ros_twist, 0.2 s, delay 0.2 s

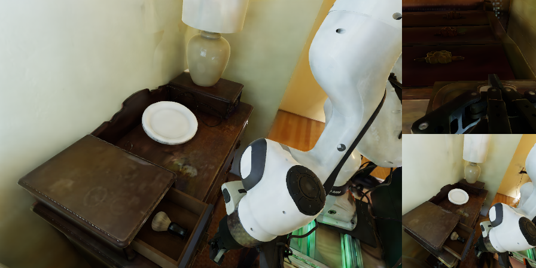R 242 330 51, 30 0 -95, 1 100 0, 0. Camera 225 557 604, 28 -71 -64, -89 -44 9

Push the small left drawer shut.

twist: {linear: {x: 0.145, y: 0.002, z: 0.001}, angular: {x: 0.00, y: 0.00, z: 0.00}}
gripper: {position: 0.000}
